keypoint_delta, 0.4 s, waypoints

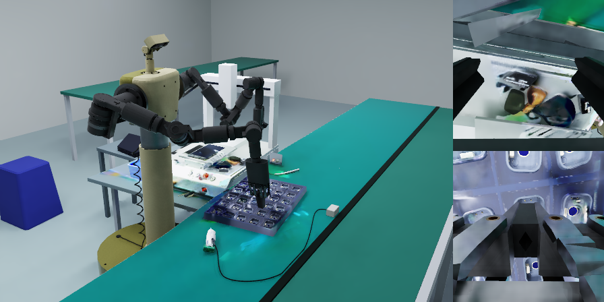R 146 799 1541, 13 99 3, 83 -9 -56, 0. L 174 741 2177, -1 100 1, -33 0 -94, 78. Camera 859, 0 34 94, 100 0 0

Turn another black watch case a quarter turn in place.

R479503562496497529498500532 L500500500500500499500501499
